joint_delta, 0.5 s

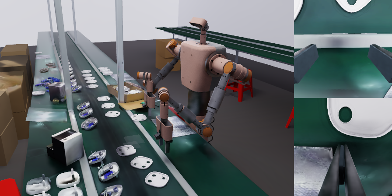R joints 135 -90 -130 -94 35 127 54, 332 -124 38, 0 0 -100, -2 -100 0, 0. L joints -114 -86 104 -110 -12 133 -18, 448 410 77, -2 1 -100, -2 -100 -1, 78. Camera 991 1612 843, -32 -88 -34, -94 34 0

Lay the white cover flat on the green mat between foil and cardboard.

R576481497655501428522500 L502502499499500500501500
